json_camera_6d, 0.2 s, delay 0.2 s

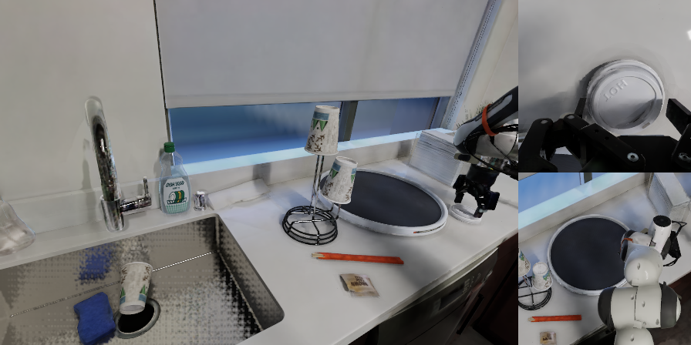R 716 130 866, -4 91 41, -2 41 -91, 85. Camera 469, 5 -91 -42
{"arm": {"position": [0.716, 0.130, 0.866], "rotation": [0.999, 0.048, 0.002, -0.018, 0.411, -0.911], "gripper": 0.085}}

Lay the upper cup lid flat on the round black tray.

{"arm": {"position": [0.716, 0.138, 0.871], "rotation": [0.999, 0.049, 0.004, -0.017, 0.413, -0.911], "gripper": 0.085}}
